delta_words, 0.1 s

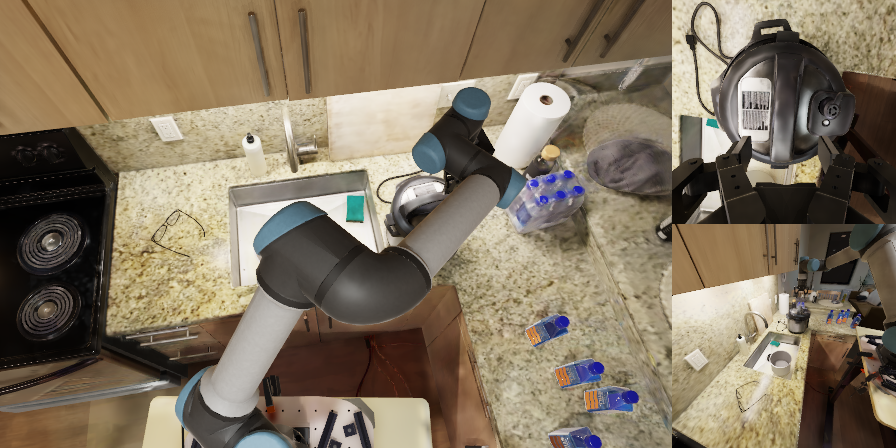R 279 963 619, 0 100 -1, 29 -1 -96, 59. Camera 1501, 0 89 45, 100 0 0

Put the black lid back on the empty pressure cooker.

R right 1 up 21 tipaway 0 close 1
